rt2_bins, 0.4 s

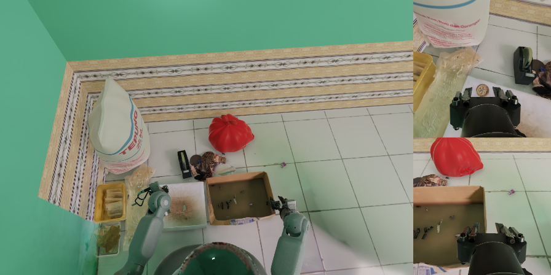R 457 -328 144, 61 8 -79, 13 -99 0, 41. L 479 289 147, 45 21 -87, 42 -91 0, 53. Camera 69 21 1528, 47 1 -88, 4 -100 0

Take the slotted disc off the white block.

0 128 128 128 128 128 128 150 128 128 127 129 128 127 118
